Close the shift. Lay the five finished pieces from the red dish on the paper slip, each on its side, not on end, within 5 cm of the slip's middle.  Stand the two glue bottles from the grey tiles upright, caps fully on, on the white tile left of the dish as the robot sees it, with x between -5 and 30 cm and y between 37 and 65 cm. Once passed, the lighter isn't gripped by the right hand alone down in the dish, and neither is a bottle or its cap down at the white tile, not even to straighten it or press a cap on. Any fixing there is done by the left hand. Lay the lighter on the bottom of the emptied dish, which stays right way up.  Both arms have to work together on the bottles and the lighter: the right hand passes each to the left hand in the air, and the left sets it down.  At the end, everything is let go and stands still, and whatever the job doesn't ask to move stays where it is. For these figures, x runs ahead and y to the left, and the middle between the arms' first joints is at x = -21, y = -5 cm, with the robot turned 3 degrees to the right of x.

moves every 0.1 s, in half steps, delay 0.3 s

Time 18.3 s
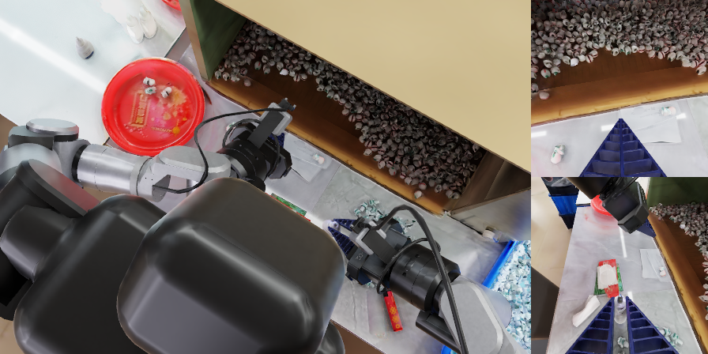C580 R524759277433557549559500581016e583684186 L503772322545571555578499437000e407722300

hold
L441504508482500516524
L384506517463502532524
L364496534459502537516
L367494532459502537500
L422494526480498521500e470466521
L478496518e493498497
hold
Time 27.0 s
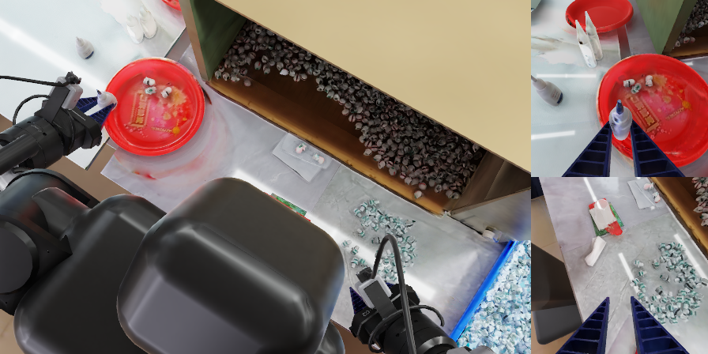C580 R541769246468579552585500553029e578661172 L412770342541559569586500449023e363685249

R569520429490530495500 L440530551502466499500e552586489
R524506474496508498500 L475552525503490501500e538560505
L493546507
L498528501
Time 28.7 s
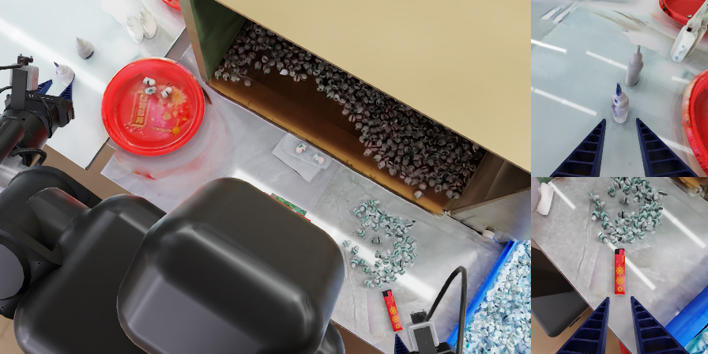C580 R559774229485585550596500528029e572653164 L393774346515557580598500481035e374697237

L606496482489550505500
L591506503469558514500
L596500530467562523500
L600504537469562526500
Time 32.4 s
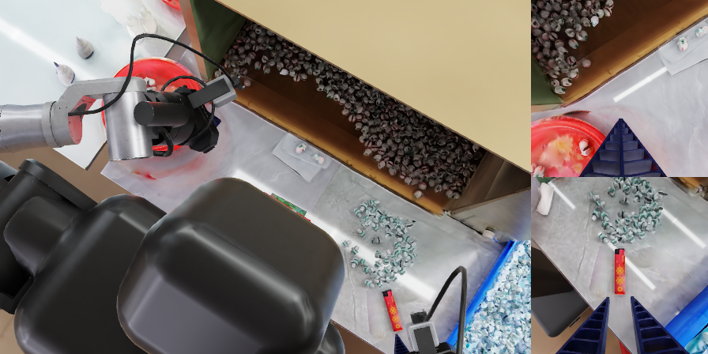C580 R559774229485585550596500528029e572653164 L476771326546585524546500411000e380704299

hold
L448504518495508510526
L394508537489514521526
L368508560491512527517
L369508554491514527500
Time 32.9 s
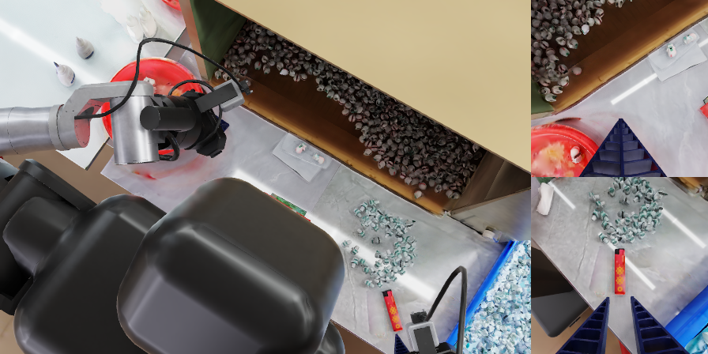C580 R559774229485585550596500528029e572653164 L473771326545587521542499409008e379701301

L423504535495508515500
L477500516e494494494
Le498512492
hold
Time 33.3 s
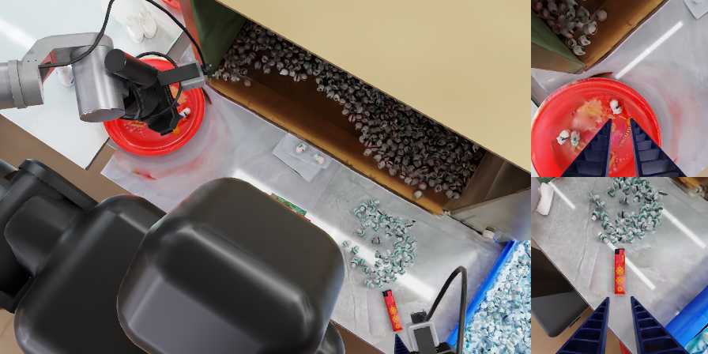C580 R559774229485585550596500528029e572653164 L449773335531594512534500406025e373685306

hold
hold
L502514499506474487500
L503530498513448476500
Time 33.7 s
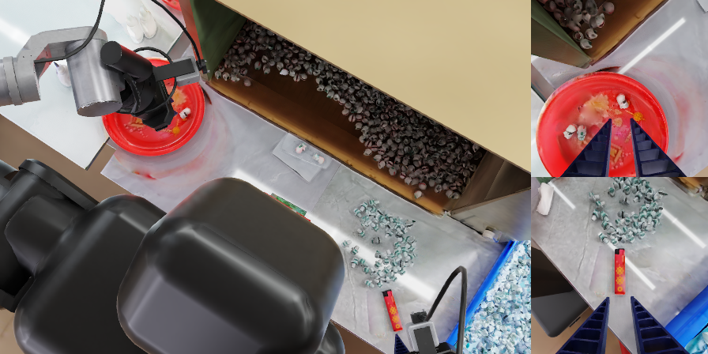C580 R559774229485585550596500528029e572653164 L450773335532594512534500406025e371686302

L507544489510454478500
L514546496507466484500
L514536503504482491500
L508526502
L502514508500500500494
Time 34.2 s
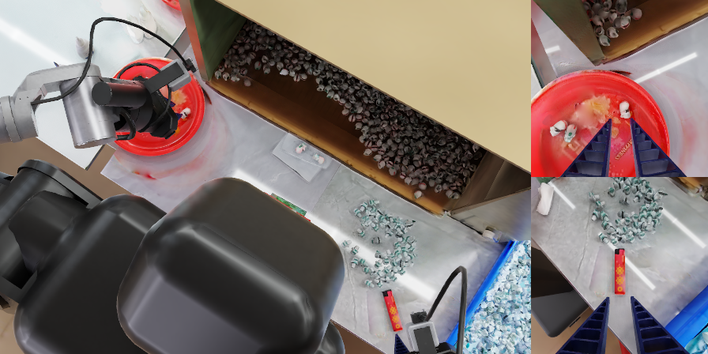C580 R559774229485585550596500528029e572653164 L452781336539587531563500422025e370695292

L501508509501500502494
L502504503500500500488
L501502502500500500489
L501502502500500500491
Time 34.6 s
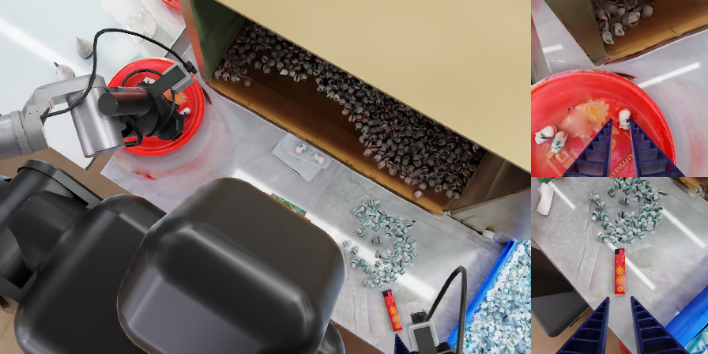C580 R559774229485585550596500528029e572653164 L452784337539587532564500423020e371700289

L500500500500500500493
L502500499500500500495
L502500499500500500495
L503466482500502500504
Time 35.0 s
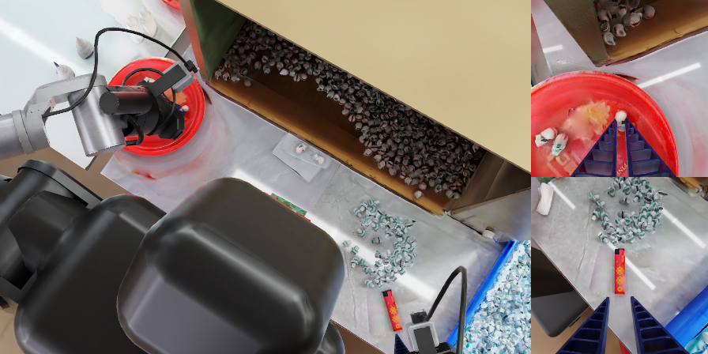C580 R559774229485585550596500528029e572653164 L452784338539586532564500423012e371700289

L506430464500504500500
L558434453502512499500
L604458448500516500500
L629470447500518496500
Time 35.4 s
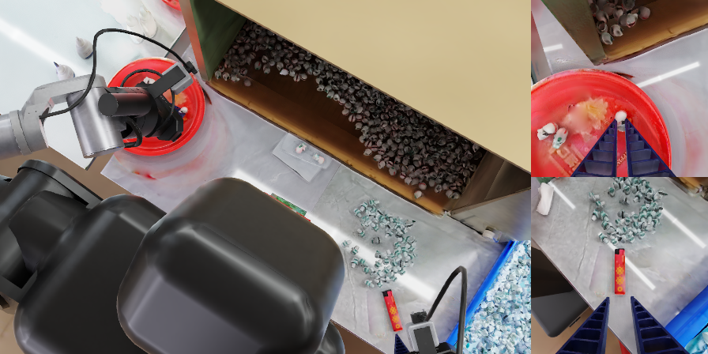C580 R559774229485585550596500528029e572653164 L453777334539587531563500422012e373701290

L629474449501518497500e597588528
L626484446502518499500e611586521
L629490447501518497500
L625506447500518500500
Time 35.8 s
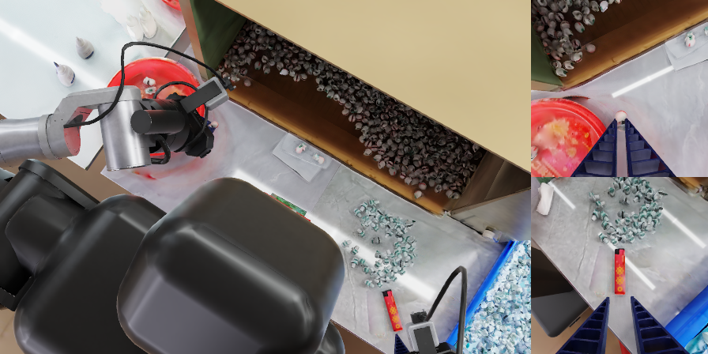C580 R559774229485585550596500528029e572653164 L478771322542587526553500415012e387712295

L622514451500518500500
L620522450500518500500
L618526451503518501500e611528486
L574546468501512502500e565520476
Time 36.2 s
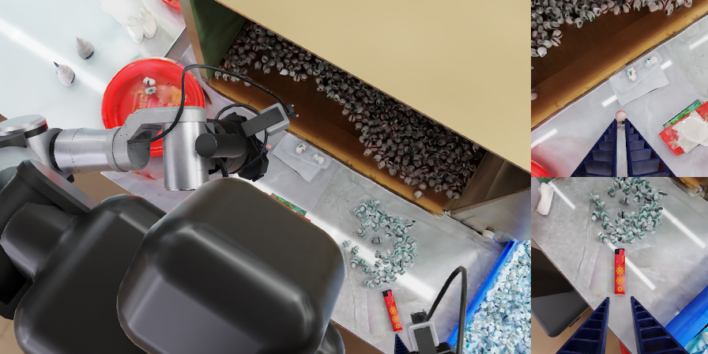C580 R559774229485585550596500528029e572653164 L501772312545587521543499410012e407723297

L529562487
L501552502
L499530498
L501510502502500499514
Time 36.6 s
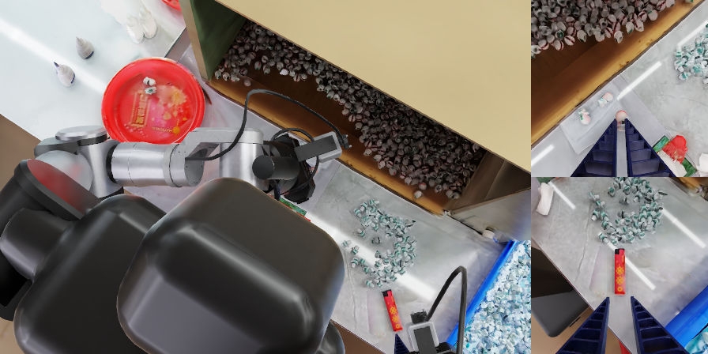C580 R559774229485585550596500528029e572653164 L517781305547587517535500406012e422728295

L500502500502500499507
hold
hold
hold
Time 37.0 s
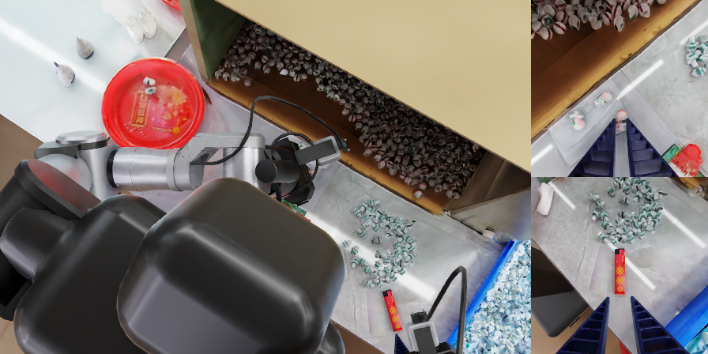C580 R559774229485585550596500528029e572653164 L517784305547587518535500406021e422729294

hold
L477470497499498498511
L456442494501498497511
L420448514507490481507
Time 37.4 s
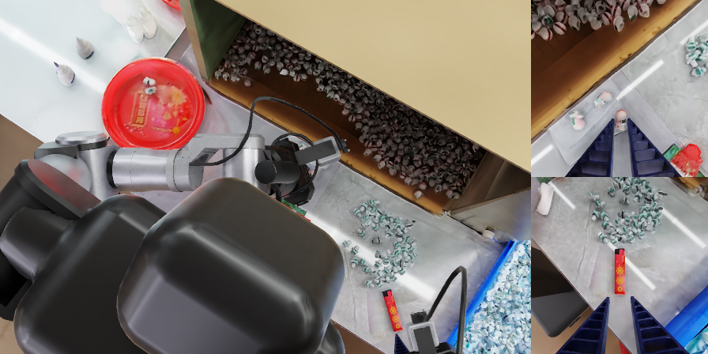C580 R559774229485585550596500528029e572653164 L517784305547587518535500406019e419728294

L392466534513484468500
L367482539515480467500
L373480538515480467500e328412399
L370488544516480469500e362402385
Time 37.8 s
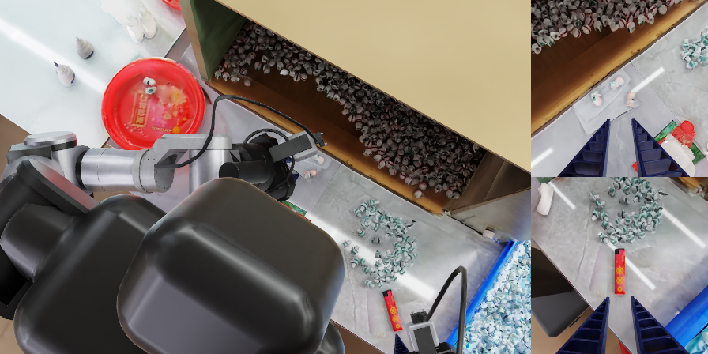C580 R559774229485585550596500528029e572653164 L501775309556579526541501409029e402723289

L371492553518480468500
L371504558504470495500
L374512563488458519500
L399496569478452525500
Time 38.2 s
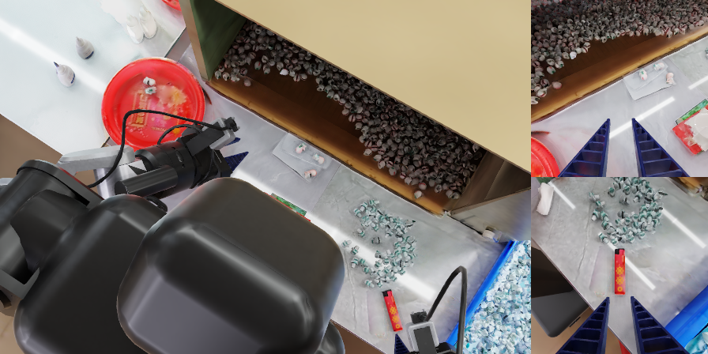C580 R559774229485585550596500528029e572653164 L478769319570556543553499415029e373708273

L403498571469450530500e508508551
L413494579466452528500e518516576
L413496584465450524500
L410498590463450520500
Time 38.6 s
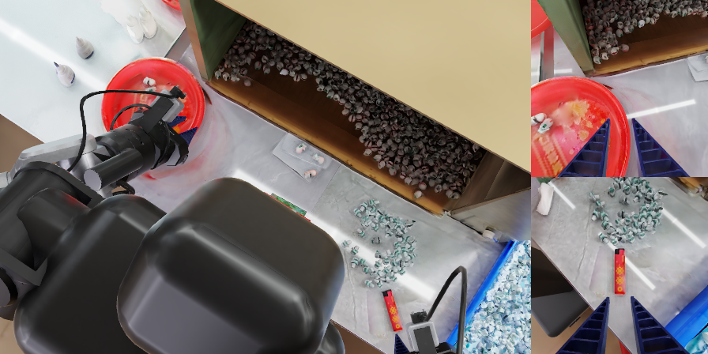C580 R559774229485585550596500528029e572653164 L453772331540576551579499439029e368701272

L409502589459450518500
L446496561478470511500
L483494527498490504500
hold
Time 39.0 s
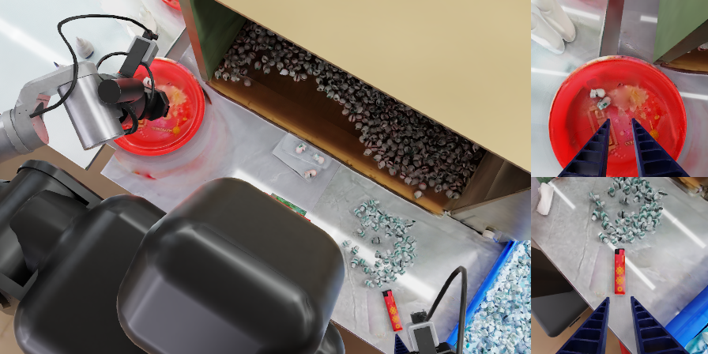C580 R559774229485585550596500528029e572653164 L435774346512593534596499470029e372702287

hold
hold
L503518505488504503500
L508534514474508507500
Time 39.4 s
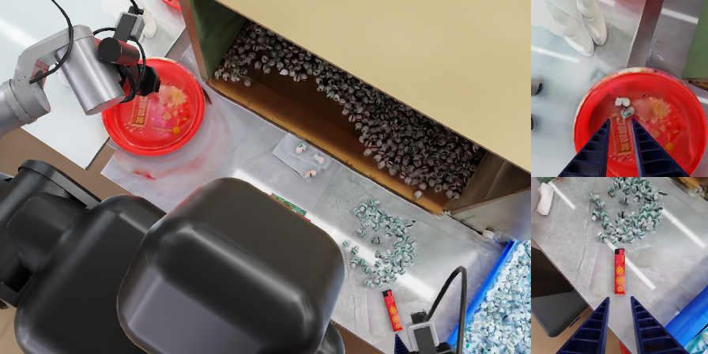C580 R559774229485585550596500528029e572653164 L433773349509594533597500475029e375702295

L505542523481506507500
L504546521490502504500
L502538508
L501524509
L501512506500500500494
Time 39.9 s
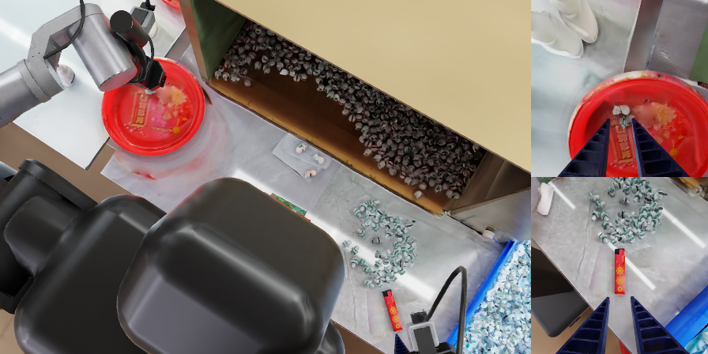C580 R559774229485585550596500528029e572653164 L434781352506598520595500470029e380703300

L501506502500500500494
L501502502502500499488
L499502503502500499488
L500500500500500500488
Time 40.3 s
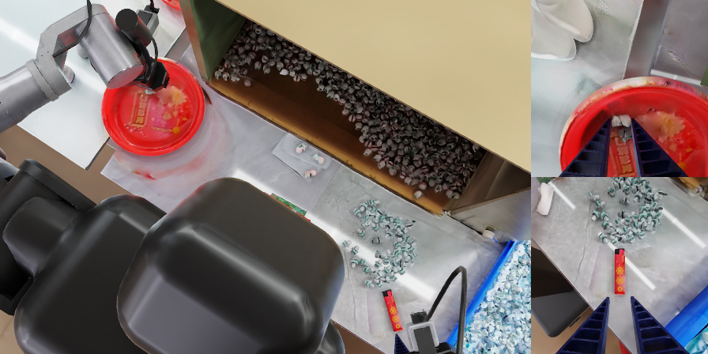C580 R559774229485585550596500528029e572653164 L434784353506598519595500470025e382705301

L500500500500500500494
L500500500500500500494
L511464484506506499494
L522426468514512496504
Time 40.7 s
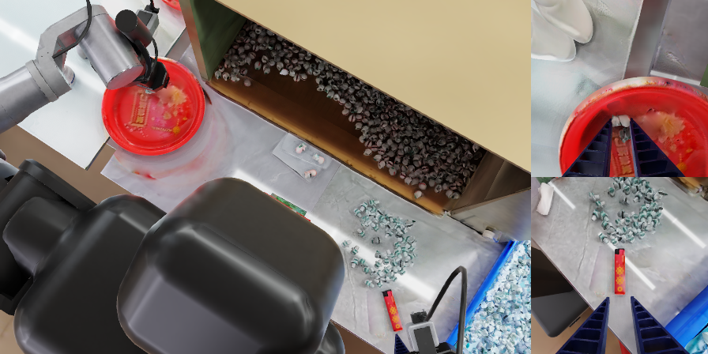C580 R559774229485585550596500528029e572653164 L434784353507598520595500470023e381705300

L563438442534528486500
L597472422547542478500
L618492397543548471500
L617490405542546469500
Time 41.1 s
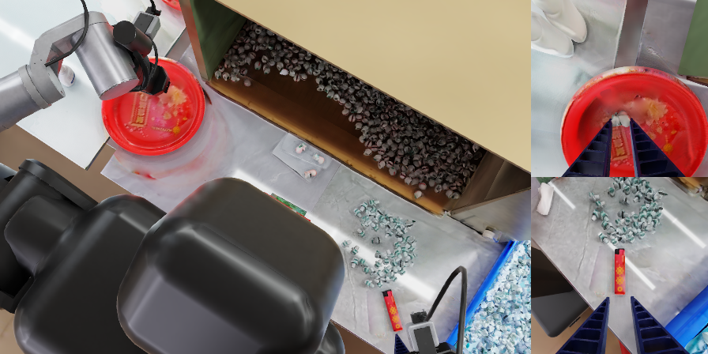C580 R559774229485585550596500528029e572653164 L440774349512594533592501462023e377704294

L620496412519540481500e525552433
L622504420498532497500e562568495
L635498448485526514500
L636502454471522529500
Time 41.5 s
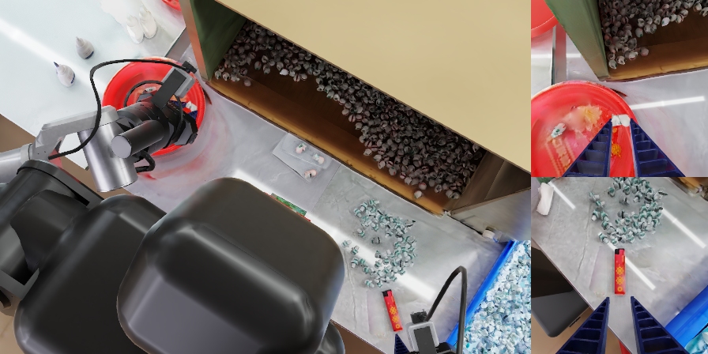C580 R559774229485585550596500528029e572653164 L464774330541578547575501434023e379711281

L643498466470522535500
L639504471471522537500
L591532484482514525500
L543558497495504510500
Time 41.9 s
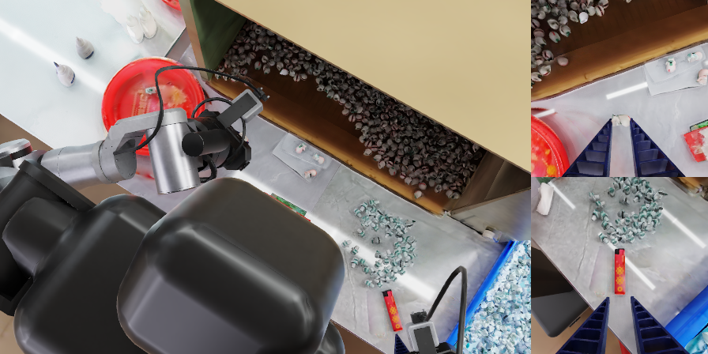C580 R559774229485585550596500528029e572653164 L491775319532591525563499423023e405724291

L506552499499500505500
L502528499e498492515
L499510503500500500514e496488524
L498502504501502502507
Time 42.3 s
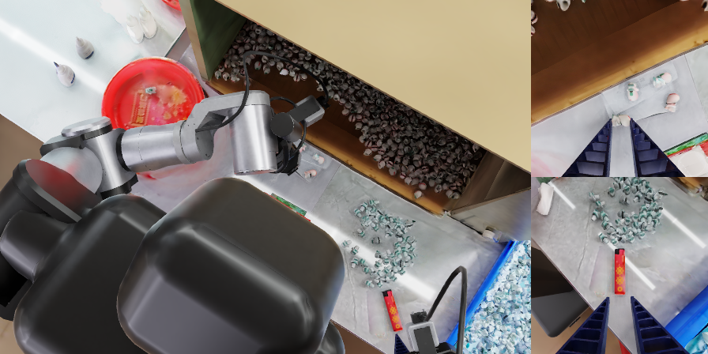C580 R559774229485585550596500528029e572653164 L503783316523596516558500419023e427726299

hold
hold
hold
hold
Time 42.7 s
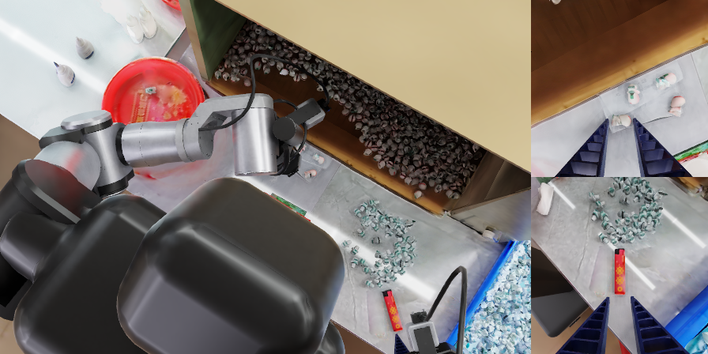C580 R559774229485585550596500528029e572653164 L503784317523596516558500419031e426725301

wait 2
L486470497500500500492
L475440494500500500492
L441442510501508497495
L404462526501518495500e385462531
L381478535502518496500e359446526
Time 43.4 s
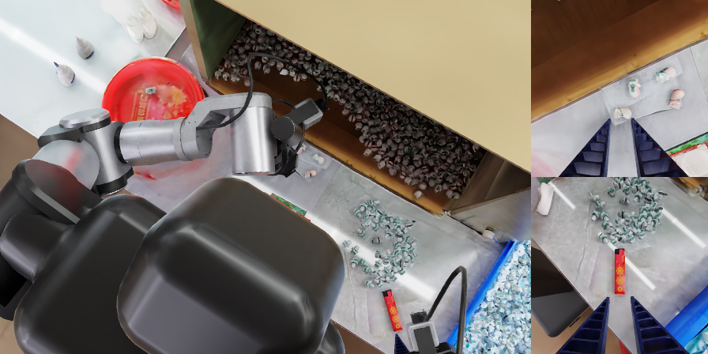C580 R559774229485585550596500528029e572653164 L500779316522596516558500419023e421723303

L384480533502518496500
L387484538502518496500
L387488546502518496500
L387494553502518496500
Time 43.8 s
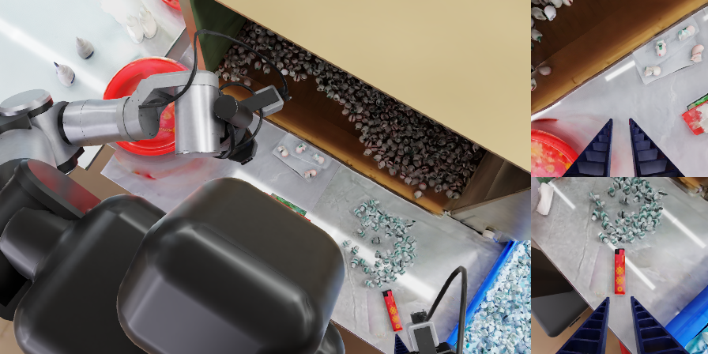C580 R559774229485585550596500528029e572653164 L478773322526596513546499411023e400714306

L387496557502516496500
L388502566502516499500
L391506571502516499500
L392508576502514499500
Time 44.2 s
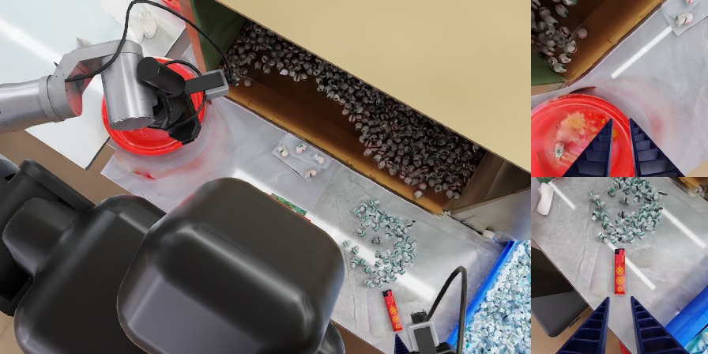C580 R559774229485585550596500528029e572653164 L456771331531595509532499405023e378698302

L391510574502514499500
L432506546502508499500
L474502518
hold
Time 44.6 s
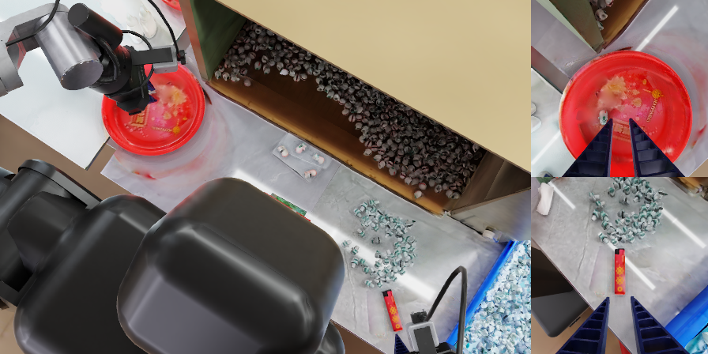C580 R559774229485585550596500528029e572653164 L433773346534594505517499401023e369685299

hold
hold
hold
hold
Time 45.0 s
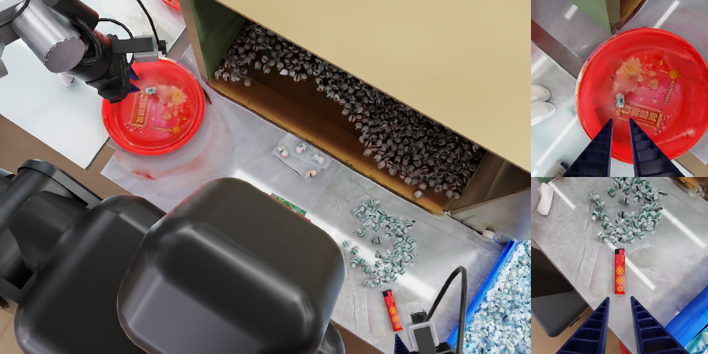C580 R559774229485585550596500528029e572656164 L431773347534594505517499401023e369685299

R495536519500504500500 L514534503
R490570537 L529570506
R488560538e498592492 L525560499
R491532527 L514530501
R499512510500502500494 L505512504503500501494
R499506503500502500494 L503506501500500500494
R500502500500500500488 L502502499500500500489
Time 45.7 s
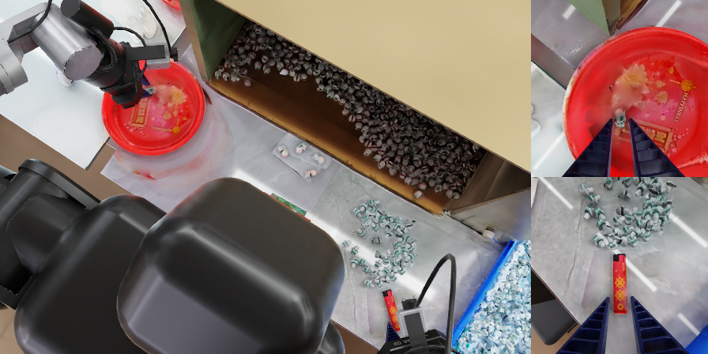C580 R557785235486585551596500527029e572667162 L435783348534594505517499402023e372691300

R502500499499500498488 L501502497500500500490
R500500500500500500489 L501502497500500500492
R498500501500500500490 L501502497500500500493
R500500500500500500494 L501502497500500500495
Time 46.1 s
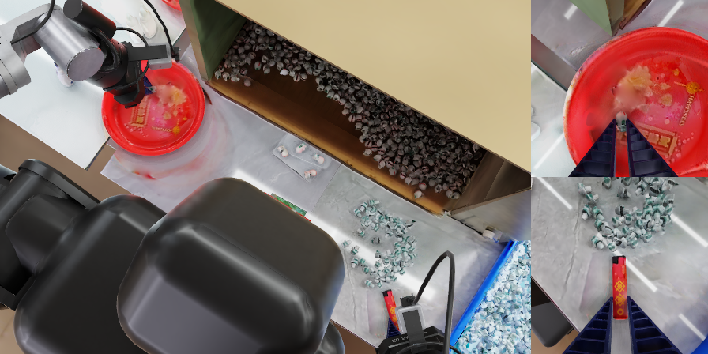C580 R557785235487585550596499526018e571669162 L436784348534594506518500402013e372692300

R501500502500500500494 L501500497500500500495
R501500502500500500494 L501500497500500500504
R500500500500500500504
hold
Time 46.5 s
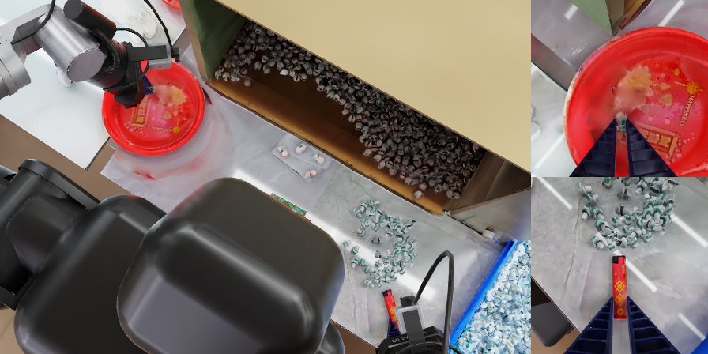C580 R557785235487585551597500526018e571669162 L436784348534594506518500402013e372692300

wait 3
R494460506500496500500 L504466491
R489420513500492500500 L510432478498502501500
R458434549500470500500 L559446466
R428466574500448500500 L600482453502504499500
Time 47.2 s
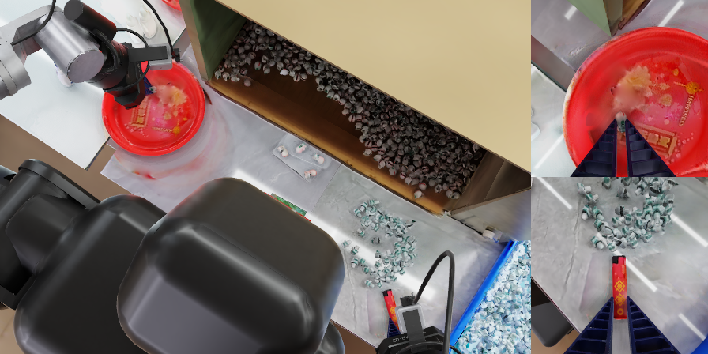C580 R557783235486585550596500526018e573667164 L436782347533594506518500402012e372692300

R420476591503440501500 L623496441501508497500
R419476594503440501500 L622494442501508497500
R419476597503442501500 L623492444501506497500
R421478593501442502500e511618575 L623492444501506497500
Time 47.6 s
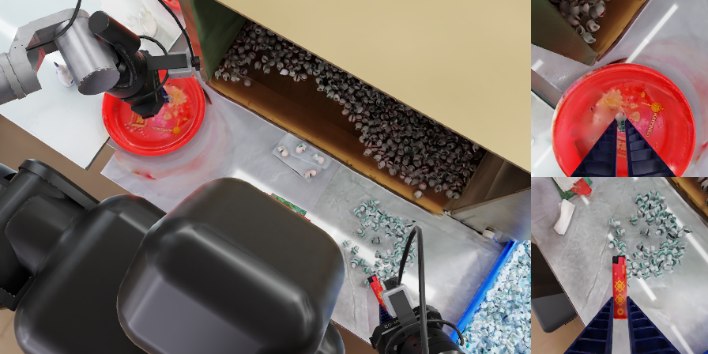C580 R546774247472586543584500554018e579666173 L451776338533594505517500401012e376695303

R425480593501442502500e506616602 L623494444501506497500
R429478595503444501500 L618494444502506499500
R458486558503468501500 L618494444500506500500
R488496519502492499500 L618496447500506500500e617552503
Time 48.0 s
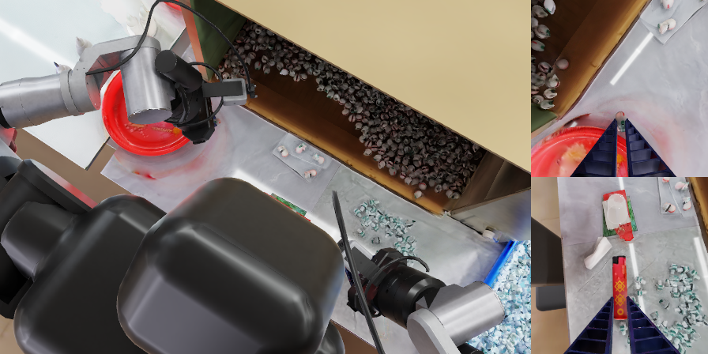C580 R529770265456586527554501584018e582684187 L476775326534594504514499401012e392708308

R501504497 L616500448e619542495
L615504446500504500500
L572530468
L530554488
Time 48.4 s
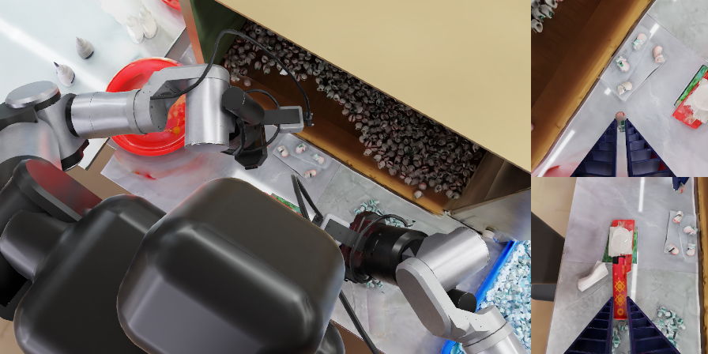C580 R524768272453585522542499591018e582693199 L500775314534594503512499401012e413718309

L503548501
L500526500
L500510504502500499514
L499502503500500500508
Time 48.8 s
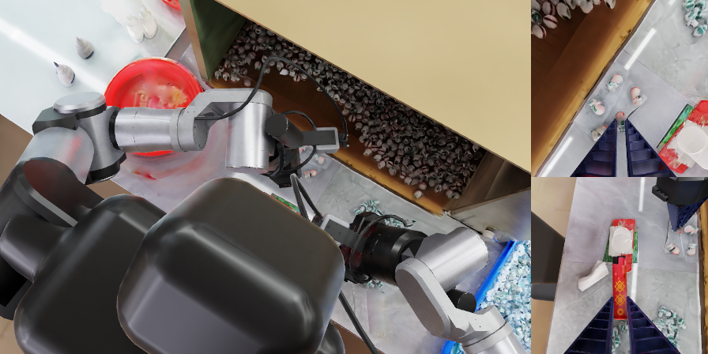C580 R524768272453585522542500591018e582693199 L509783309534594503510499400012e424722307

hold
hold
L502498503
L500498504
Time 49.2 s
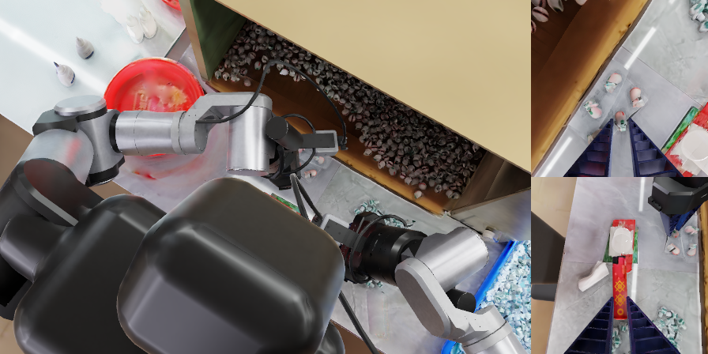C580 R524768272453585522542500591018e582693199 L509784309534594503510499400020e424722306

hold
hold
hold
hold
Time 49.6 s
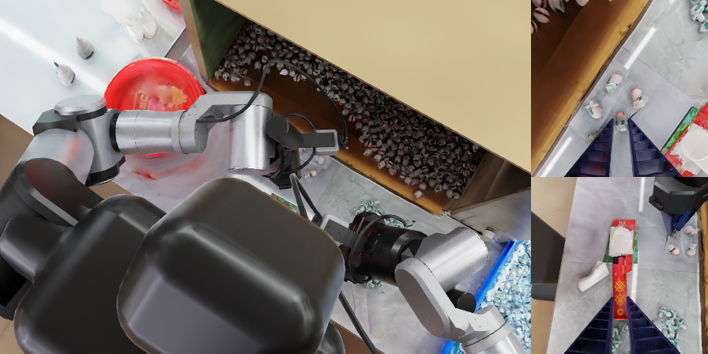C580 R524768272453585522542500591018e582693199 L509784310534594503510499400020e423722307

L488466500501502497514
L475430501500502493514
L475418501503510463508
L475426501504520437500
R458500531500482500500 L442454458500520434500
R416500558500466500500 L421470421498518436500
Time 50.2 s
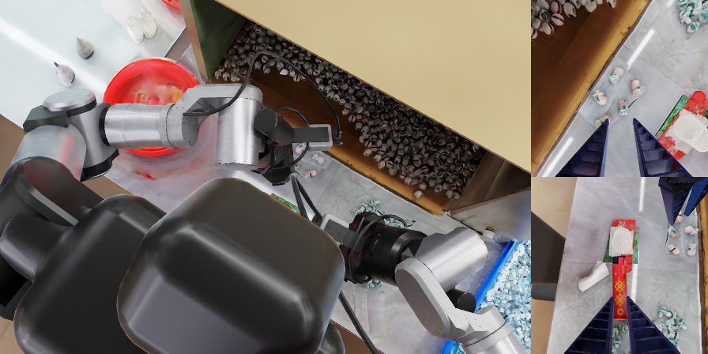C580 R524768272453585522542500591018e581695201 L507772311545589502506500400033e411718305

R399496576501460502500 L407490386493516446500
R405500575500460500500 L403494384493514450500e386366474
R447502544500476500500 L432502420494508471500e442410501
R488502515 L460510468496500490500e478456506
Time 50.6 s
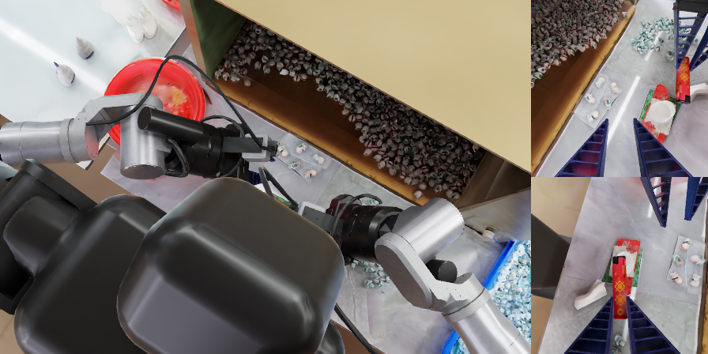C580 R510768281449585512523500597018e578700214 L494765299579561493490501400033e380707295

R506504499 L486506492
hold
hold
hold
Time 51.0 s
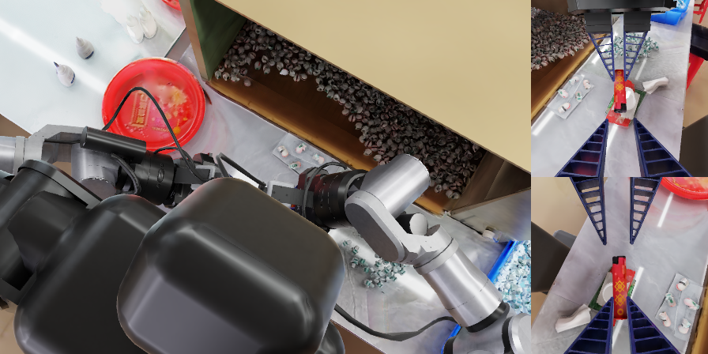C580 R503768286448585507512500599018e573704228 L486765289586550488487500401033e370695292

hold
L526506496
L551514495
L545512501
L525508503
L509506504503498501494
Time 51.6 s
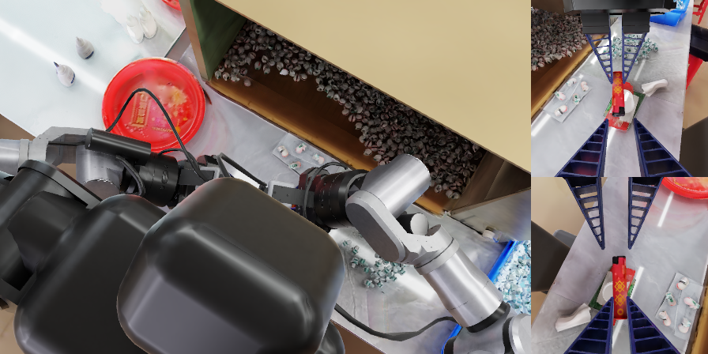C580 R503768286448585506512500599018e573704228 L491766287586550488486499401033e371699290

L502504503503498501494
L498504501500500500487
L500502500500500500487
L498502501500500500487
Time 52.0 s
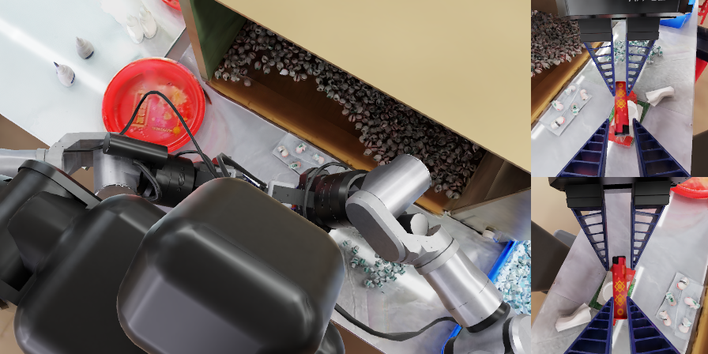C580 R503768286448585506512500599018e573704228 L494767288586550489487500401028e374705287

L498502501500500500489
L498502501500500500494
L500502500500500500494
L500502500500500500494
